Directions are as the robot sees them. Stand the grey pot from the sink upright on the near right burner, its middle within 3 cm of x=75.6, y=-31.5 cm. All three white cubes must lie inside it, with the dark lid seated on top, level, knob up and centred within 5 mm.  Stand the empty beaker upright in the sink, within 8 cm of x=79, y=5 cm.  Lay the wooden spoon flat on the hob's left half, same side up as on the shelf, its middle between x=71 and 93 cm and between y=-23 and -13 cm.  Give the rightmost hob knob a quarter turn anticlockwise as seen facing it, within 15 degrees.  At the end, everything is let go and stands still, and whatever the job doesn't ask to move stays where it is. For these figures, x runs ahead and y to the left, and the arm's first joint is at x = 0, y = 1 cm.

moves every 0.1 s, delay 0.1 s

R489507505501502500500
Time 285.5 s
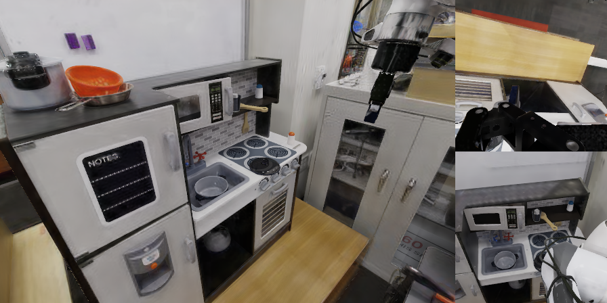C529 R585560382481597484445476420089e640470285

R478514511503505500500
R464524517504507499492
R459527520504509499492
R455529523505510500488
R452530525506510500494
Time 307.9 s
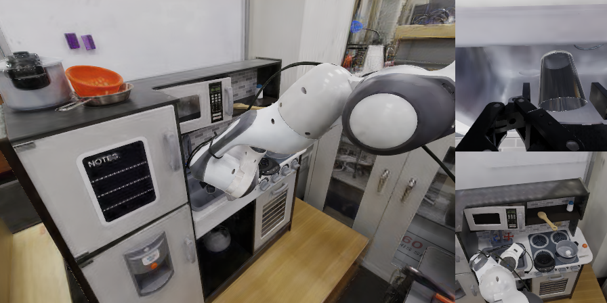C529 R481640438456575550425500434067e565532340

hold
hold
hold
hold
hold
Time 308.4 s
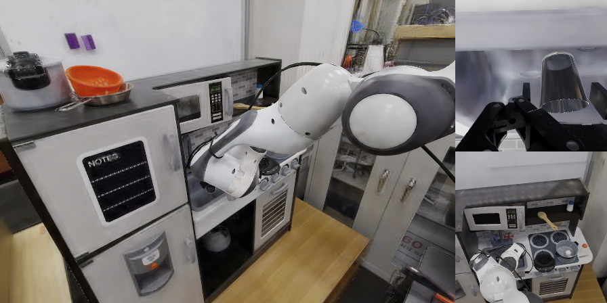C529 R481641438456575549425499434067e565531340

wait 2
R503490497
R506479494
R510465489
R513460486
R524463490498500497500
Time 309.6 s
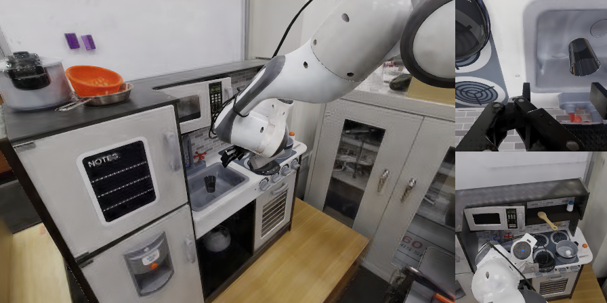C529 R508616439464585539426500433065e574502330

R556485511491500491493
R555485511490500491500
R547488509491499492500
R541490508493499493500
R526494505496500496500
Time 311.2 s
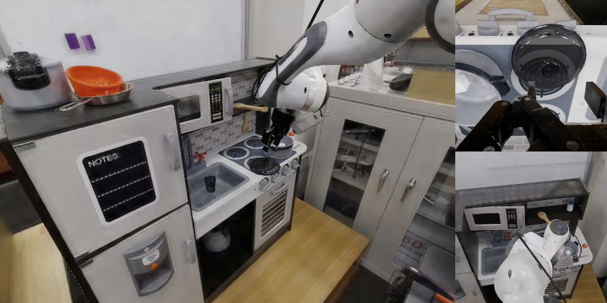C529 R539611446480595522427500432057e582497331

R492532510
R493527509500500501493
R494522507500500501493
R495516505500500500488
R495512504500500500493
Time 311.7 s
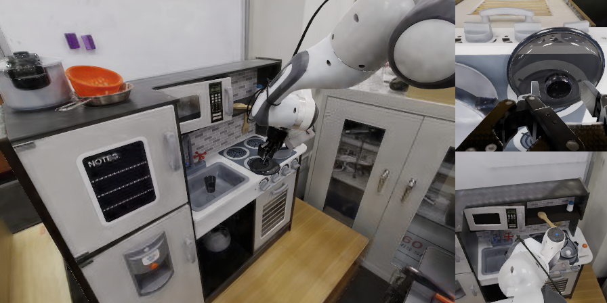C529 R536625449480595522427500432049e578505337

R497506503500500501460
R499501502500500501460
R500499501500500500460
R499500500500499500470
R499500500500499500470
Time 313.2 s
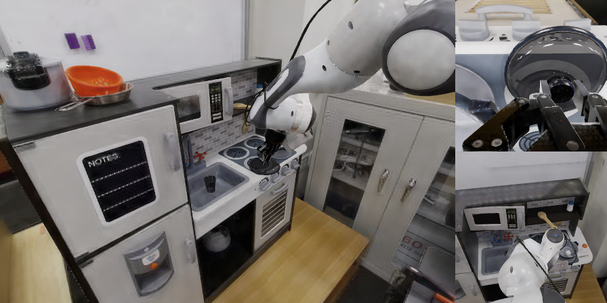C529 R533623448479595523427500432031e578505337

R499458493
R505458503
R507462508
R518480526
R526493541
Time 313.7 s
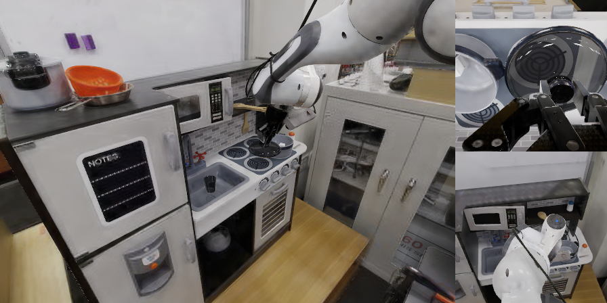C529 R535603451479595523426500432031e582499334

R535503555
R532503558
R524500550
R522501544
R512507526
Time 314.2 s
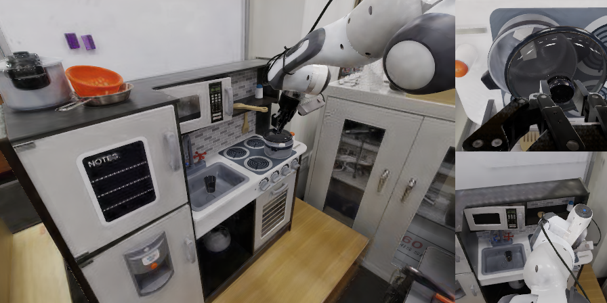C529 R553604478480595523426500432031e587510348

R504513512
R498509502
R498502502
R501497502
R501499500
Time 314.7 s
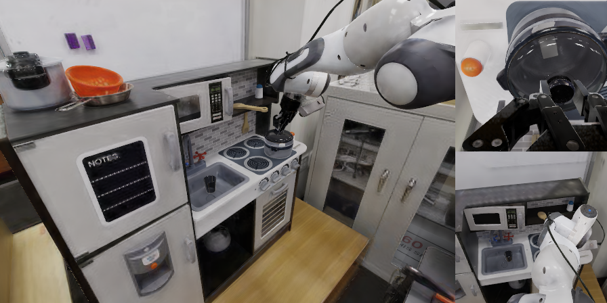C529 R553608481479595522427500432031e588516352

R501500500
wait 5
R500502500503500503490
R500505500506500506490
R501508498505500505490
R502508498503500502490
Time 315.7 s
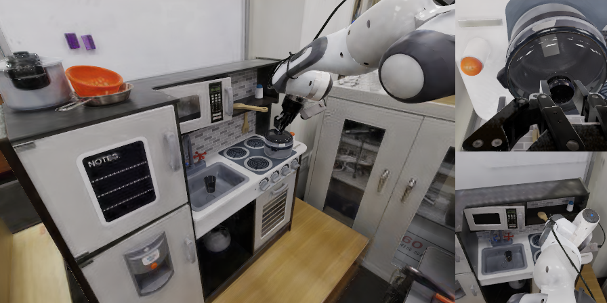C529 R554610480474593528426500432031e589514351

R500504499
R502502498500499500490
R502504498497499498490
R501506500496500496490
R500508502496500495490
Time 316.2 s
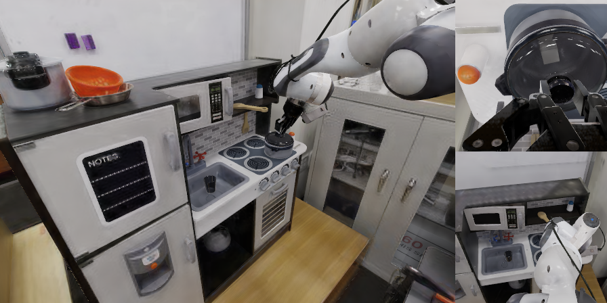C529 R554611480476594525427499432031e589514352

R499509502496500496490
R501510500497500498490
R501513499
R501513498
R501513498
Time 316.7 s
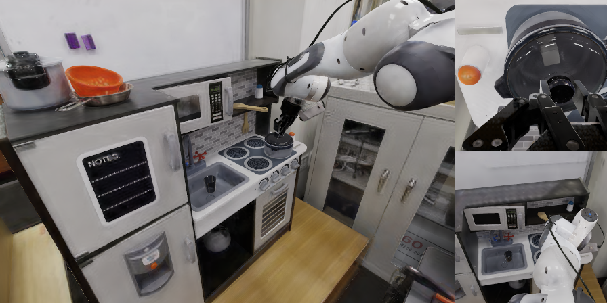C529 R554612480478595523427500432031e589517353

R501509498
R501506499
R501506499500500499516
R501506498499500499516
R501506498499500499516
R502506499500500499509
R502505500
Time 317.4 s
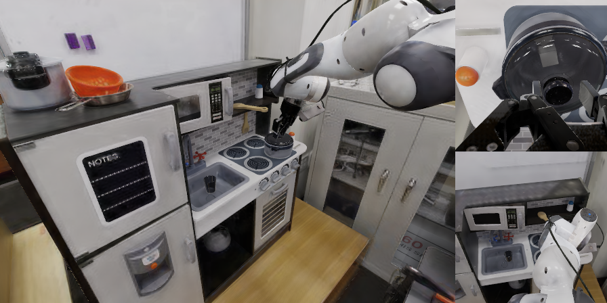C529 R554612480479595522427500432047e589517353

R502504500
R501504499
R501504499
R501504499
R501504499
R501504499
R501504499
R504494497
R506483494
R505463487501497502500
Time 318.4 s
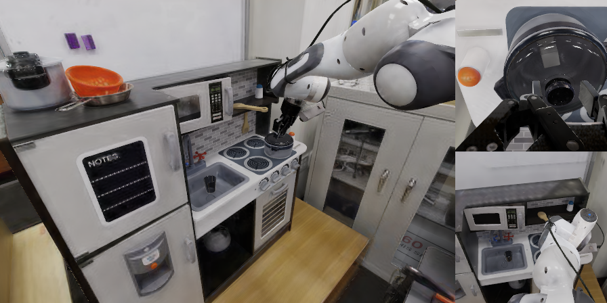C529 R555610480479595523427500432047e590513351

R500450482502493504500
R496446475504489506500
R493447474506486508500
R492448473506486509500
R493447474506486509500
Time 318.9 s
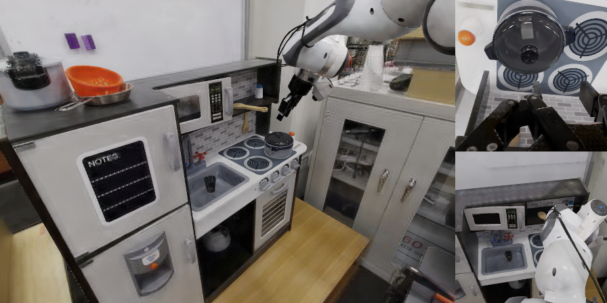C529 R552582468464590525442499418047e596496340

R487454483505488507500
R480462492504490506500
R472477508502494503500
R469486518
R476493519
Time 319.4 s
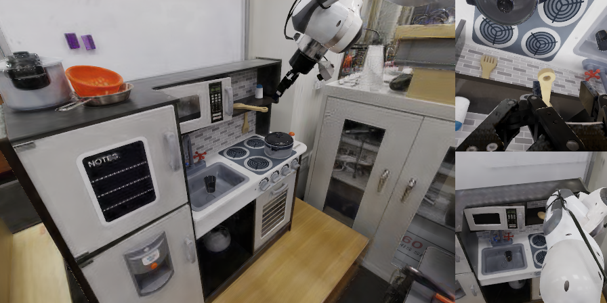C529 R541564466453585524455500411047e600489335

R483496513
R495496505
R499497502
hold
hold
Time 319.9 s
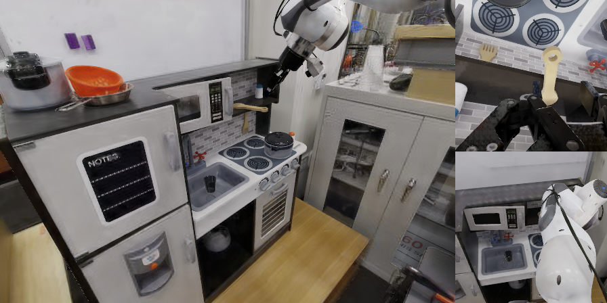C529 R537563469453585524455500411047e597494340

hold
R496507502
R492515504500499500500
R487523507
R485524509501498501500
R487520507501498501494
R489516507500499501494
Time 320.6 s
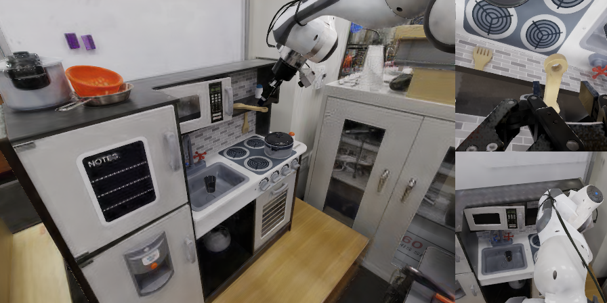C529 R531575472453585522457500410045e594499343

R492510505500500500489
R494508504500500500494
R497503502500500500462
R499500501501500501466
R500498501500500501470
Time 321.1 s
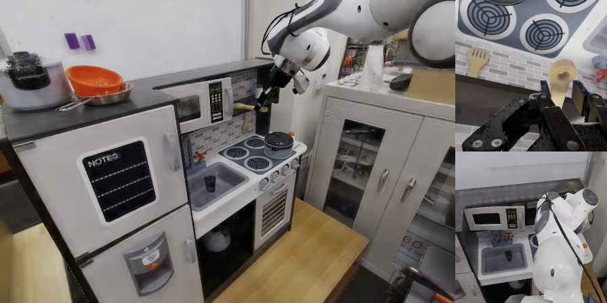C529 R529578473453585522457500410021e593503346

R500500500500500500479
R500500500500500500480
R499500500500500500480
R500500500500500500480
hold
R503493495
R506486491
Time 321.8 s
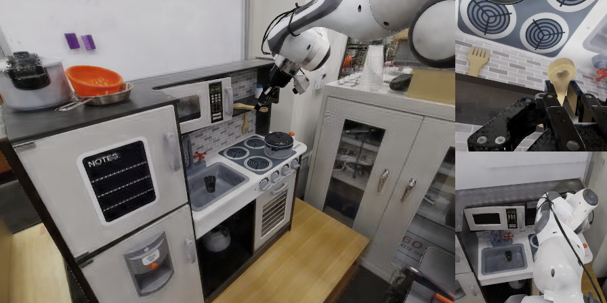C529 R529578473452585522457500410020e594500343

R513487469500503500490
R517494450500505500490
R518501437501505499490
R517500439501505500490
R515512456500506500490
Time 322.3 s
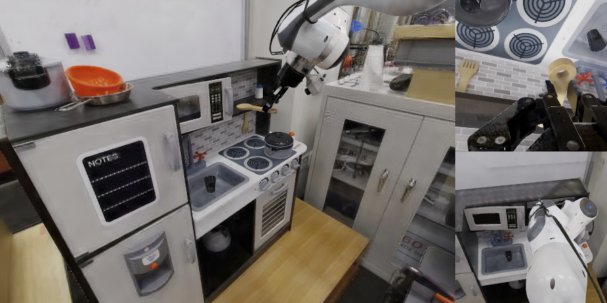C529 R536573450454585526451500413020e598486330

R512524469500507500490
R504545488500509499490
R500557496501510499490
R494563507501510500490
R490560512501510501490
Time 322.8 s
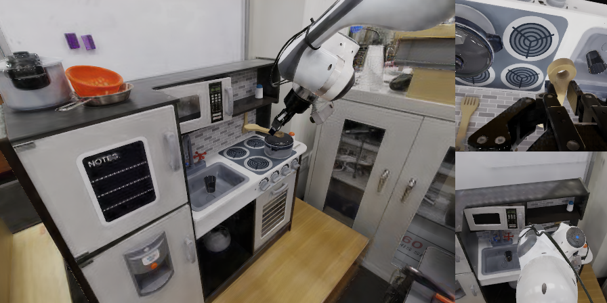C529 R539597442460585533437500422020e596486328

R482552521500508501490
R477549527500507500490
R476543527501506500490
R481538523501505500490
R488527513500503501490
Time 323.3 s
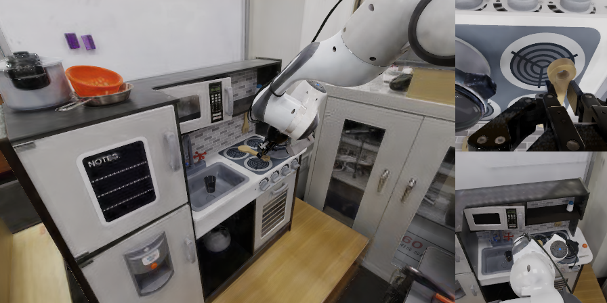C529 R529623453464585538427500431020e584504341

R494521508
R498513503
R499509501
R499502500501500500518
R500500500501500500518
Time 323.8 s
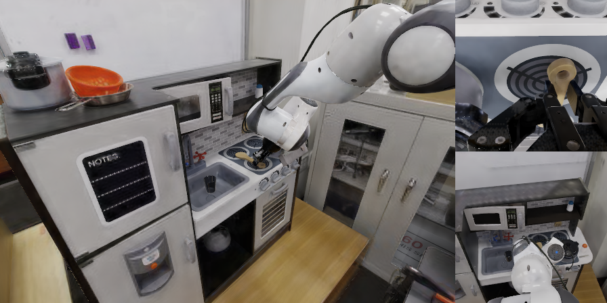C529 R528630455464585538427500432020e581511345

R500501500500500500518
R500501500500500500510
hold
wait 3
R504491495
R508482491
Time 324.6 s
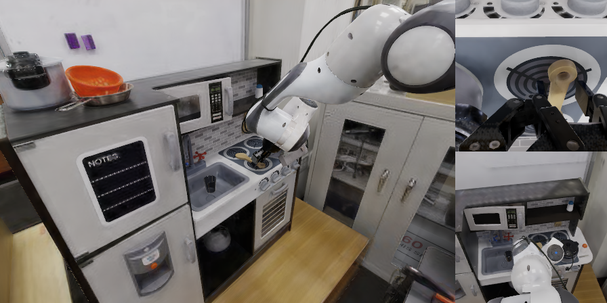C529 R528629455464585539426500432038e583509344

R519479483493503505500
R527483479487506509500
R537493479481510513500
R539498479478513516500
R537503479477512518500
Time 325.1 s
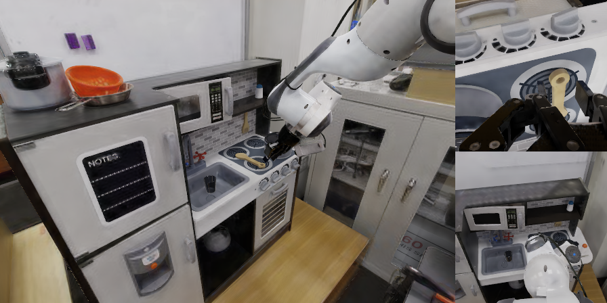C529 R542623446453585523420470448038e594499343

R537502482478512519500
R535504490482513522500
R532508495485514523500
R529515504490515525500
R527517511493515526500
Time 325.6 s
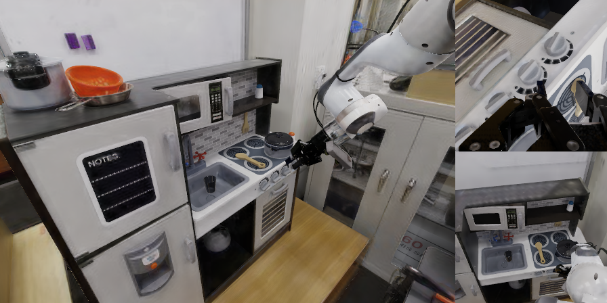C529 R561626442426566514433428485038e611501350

R524518518496516528500
R524519520497515528500
R523520521497516527500
R523519520497516527500
R523518520497516526500
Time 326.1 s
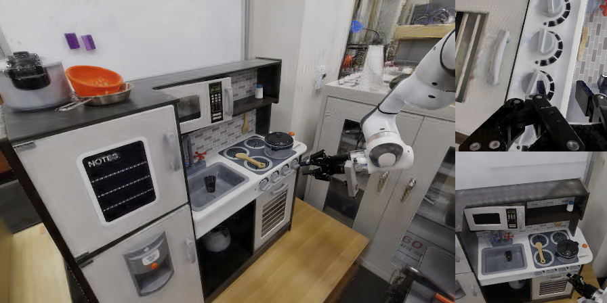C529 R575636452410524537476403507038e628521362

R524518521497515526500
R521518521497512522500
R517518521498510517500
R509513519499505508500
R504510516
